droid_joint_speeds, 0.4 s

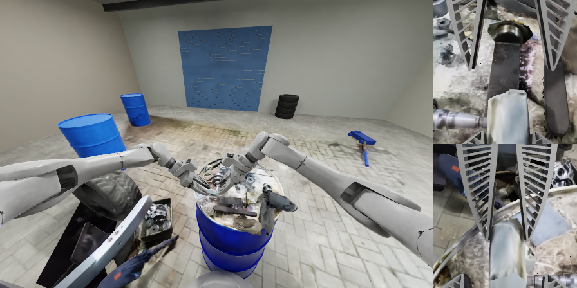R joints -6 -40 -49 -109 3 -57 70, 500 1 132, 4 52 -85, 100 -8 0, 58. L joints -14 55 84 -83 -36 4 -60, 509 73 97, -6 -69 -72, -100 9 0, 33. Base. Camera 52 23 669, 86 0 -51, 0 -100 0

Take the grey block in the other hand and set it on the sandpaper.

[0.13, -0.03, -0.22, 0.07, 0.28, 0.04, -0.29, 0.52, 0.00, 0.00, 0.00, 0.00, 0.00, 0.00, 0.00, 0.81, 0.000, 0.000, 0.000]
